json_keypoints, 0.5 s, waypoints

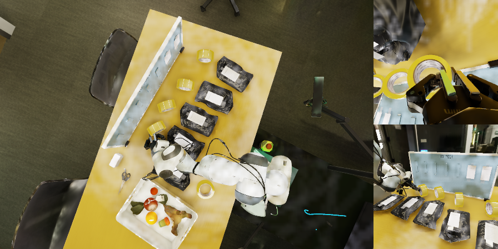R 731 107 54, 56 -37 -74, 55 83 1, 22. Camera 529 31 1432, 3 -6 -100, -89 -46 0
{"arm": {"points": [664.2, 150.6, 143.3, 719.7, 89.3, 54.0, 742.9, 124.0, 54.2]}}

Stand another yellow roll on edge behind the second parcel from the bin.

{"arm": {"points": [674.4, 144.7, 135.5, 738.1, 88.0, 50.3, 749.7, 105.0, 50.2]}}
